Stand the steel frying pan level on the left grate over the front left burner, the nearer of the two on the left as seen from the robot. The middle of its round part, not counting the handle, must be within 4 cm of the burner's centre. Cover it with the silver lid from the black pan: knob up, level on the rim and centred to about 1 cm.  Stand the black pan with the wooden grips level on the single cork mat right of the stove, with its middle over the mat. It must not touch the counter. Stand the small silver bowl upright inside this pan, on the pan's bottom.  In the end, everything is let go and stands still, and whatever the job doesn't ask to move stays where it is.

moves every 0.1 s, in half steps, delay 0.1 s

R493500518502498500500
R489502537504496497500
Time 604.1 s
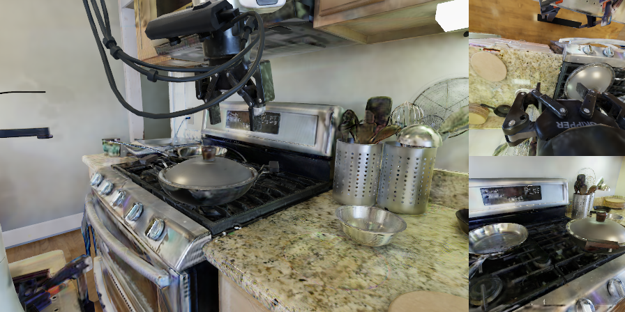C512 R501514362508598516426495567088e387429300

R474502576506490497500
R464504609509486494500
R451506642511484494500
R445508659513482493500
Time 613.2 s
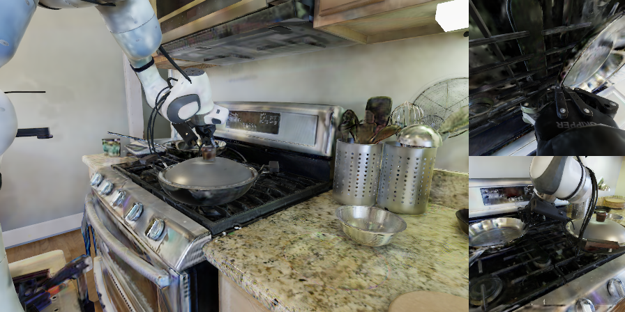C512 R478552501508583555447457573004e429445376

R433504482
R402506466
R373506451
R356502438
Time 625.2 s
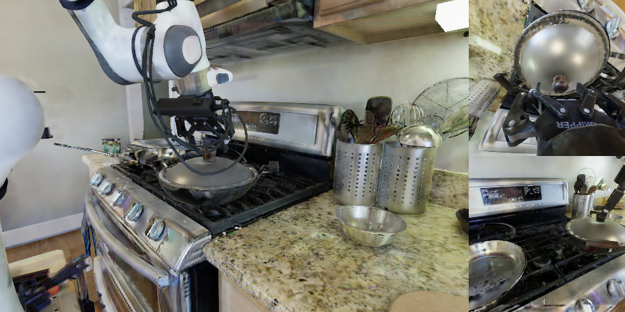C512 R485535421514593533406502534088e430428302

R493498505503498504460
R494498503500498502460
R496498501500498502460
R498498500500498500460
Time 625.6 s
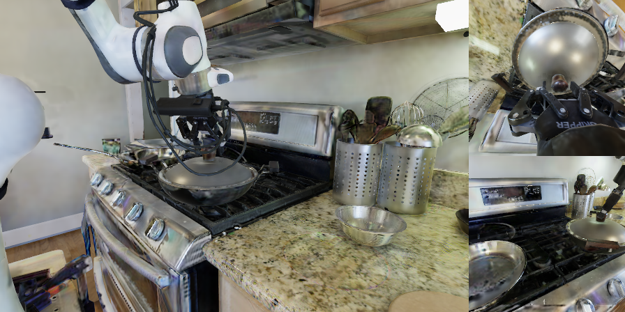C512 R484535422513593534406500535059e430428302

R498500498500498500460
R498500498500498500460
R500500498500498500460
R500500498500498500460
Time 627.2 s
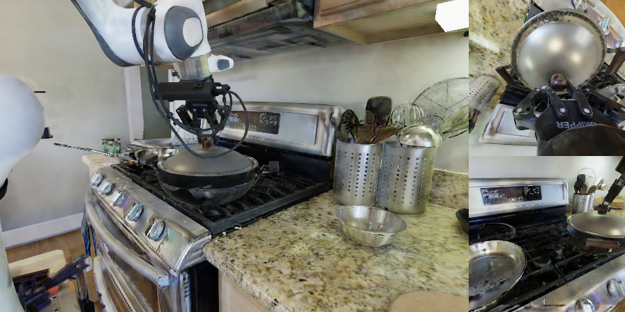C512 R484526422512593534405500532042e430430297

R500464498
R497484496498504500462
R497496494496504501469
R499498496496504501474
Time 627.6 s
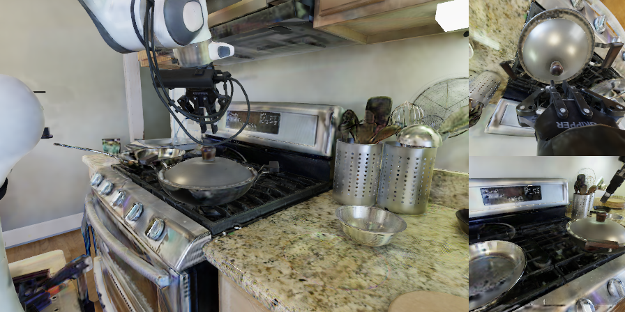C512 R484520422512593536405499532024e430431293

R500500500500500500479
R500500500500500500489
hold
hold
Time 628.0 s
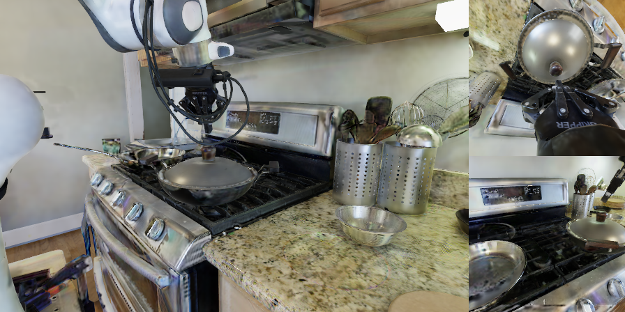C512 R484520422511593536405499532001e429431293

hold
R498502488500502498540
R491502475498504498540
R488504468498504498540
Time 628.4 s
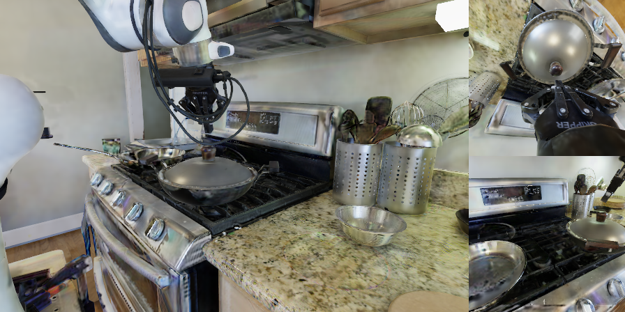C512 R484520422512593536405499532009e429431293

R481504463498504498540
R483504473498504500540
R486502480500504500540
R490502488500504500540
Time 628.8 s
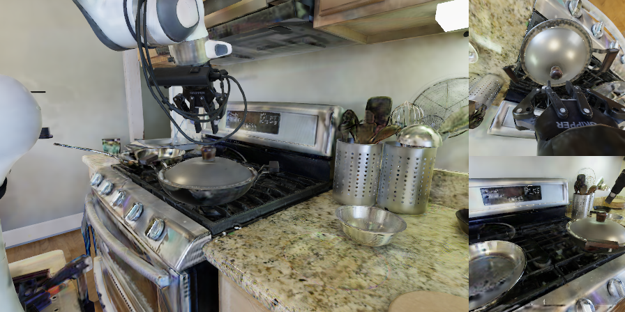C512 R483520418512593534406500533047e426432291

R492504491500504500536
R493504493500504498527
R495504493500504498517
R495502495500502498507
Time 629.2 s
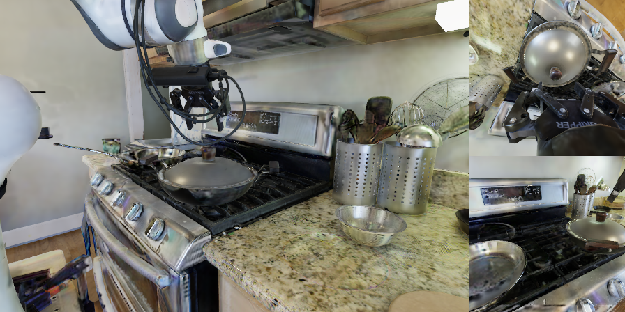C512 R482520418512593534406500534085e426432289

R497502496
hold
hold
hold
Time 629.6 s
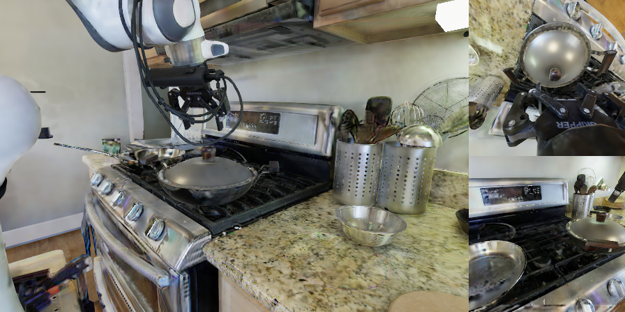C512 R482520417513593534406500534088e426432289

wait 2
R503520506
R506540511
R510566520
R517586534
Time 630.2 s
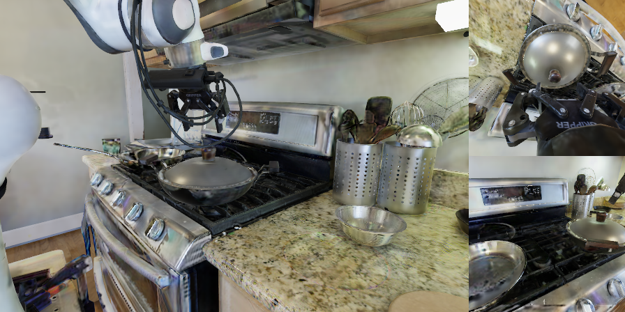C512 R481523417513593534406500535088e426432290

R517582535
R517570535
R515544528
R514524522
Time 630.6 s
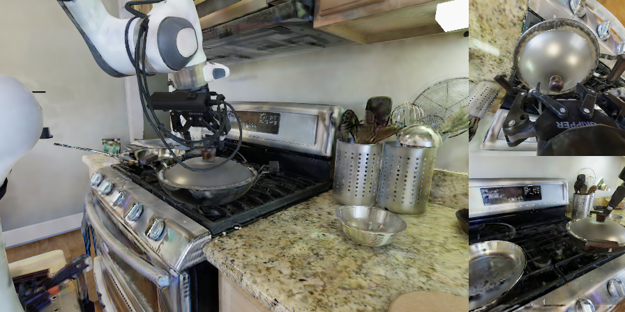C512 R482533419512593534406500535088e428429298

R514510518
R513502516
R511500516504500501460
R511500516504500501460
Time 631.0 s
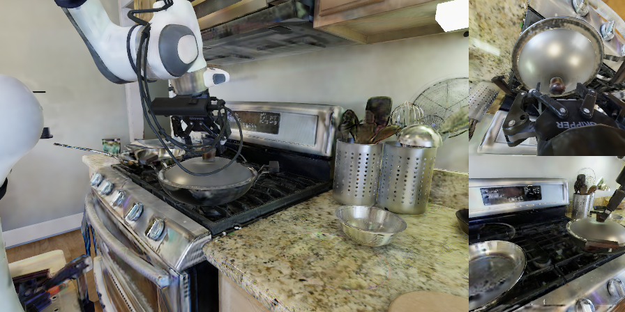C512 R482535420513593533406501535087e428428301

R510500512502498500460
R510500508500498500460
R505500507500498498460
R503500504500500498460
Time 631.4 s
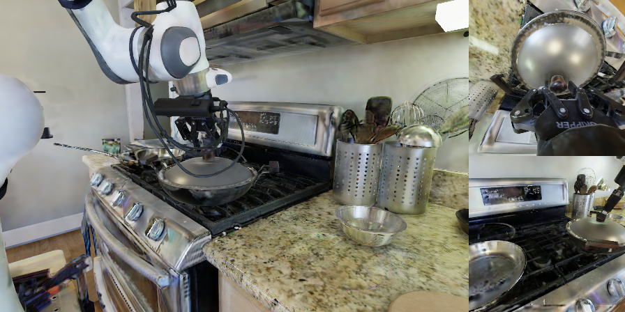C512 R483535422513593534406500535049e429428302

R500500500500500500460
R500500498500500500460
R500500498500500500460
R500500498500500500460
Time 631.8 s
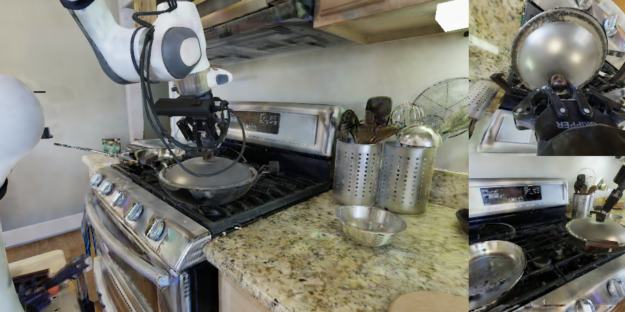C512 R484535422513593534406500535042e429428303

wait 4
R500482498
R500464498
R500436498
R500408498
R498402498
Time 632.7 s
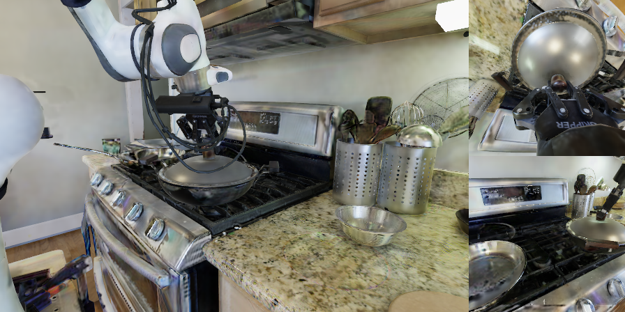C512 R484533422513593534406501534041e428428302

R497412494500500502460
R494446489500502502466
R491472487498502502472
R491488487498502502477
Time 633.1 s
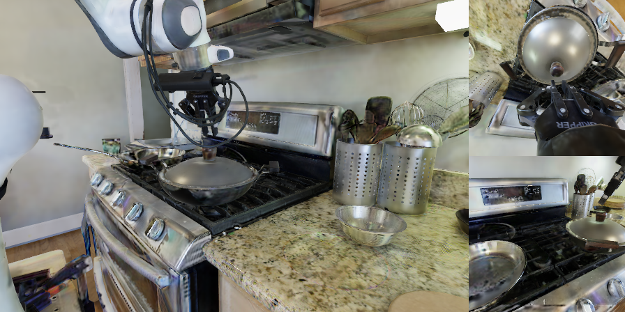C512 R485521423514593535406501534020e427429297

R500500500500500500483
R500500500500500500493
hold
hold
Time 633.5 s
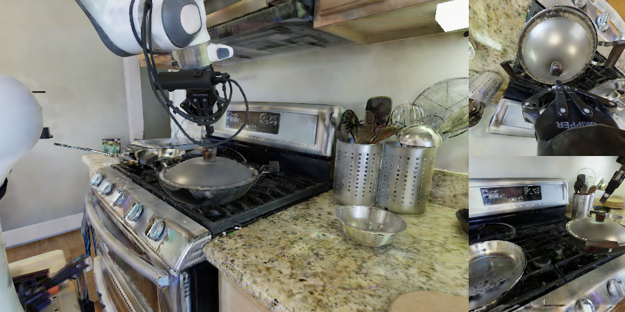C512 R485521423514593535406501534001e427429296

R497502493500500500540
R493506487500500502540
R492508479498500502540
R489512472498502502540
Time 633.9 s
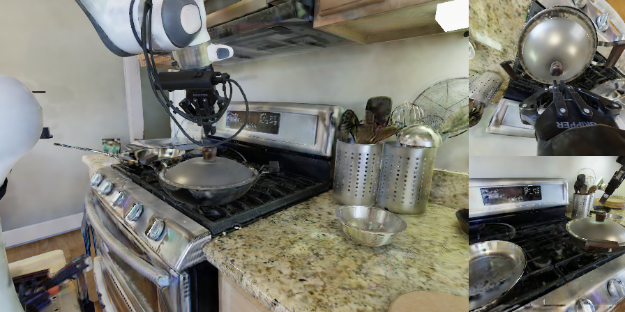C512 R485521423514593535406501534018e427429296

R486520470498502502540
R484528470498500502540
R488544488500500502540
R494556503502500502536
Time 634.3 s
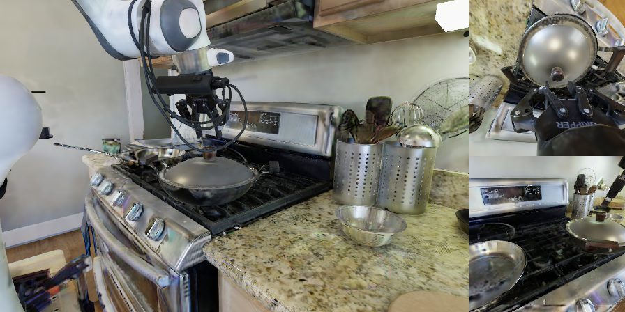C512 R484525420513593533406500535057e427429297

R500564512502500500526
R503568518500500500517
R502556520500500500507
R501544518
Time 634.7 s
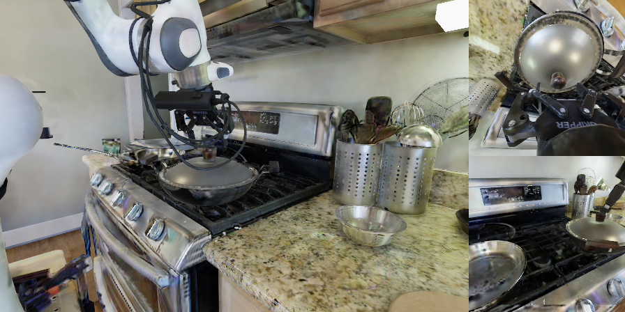C512 R484533421513593534406500535088e428428301

R500528512
R501514506
R498506502
hold
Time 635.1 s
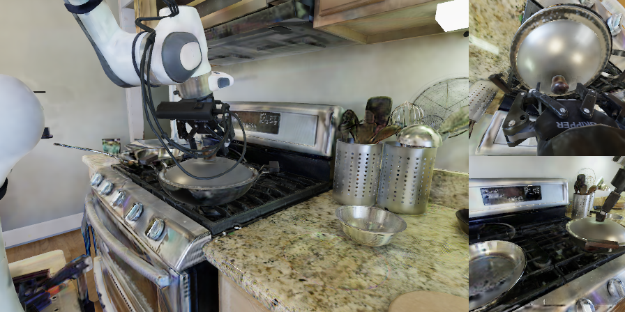C512 R485537423513593534406501535088e428427307

hold
hold
hold
R496500503
hold
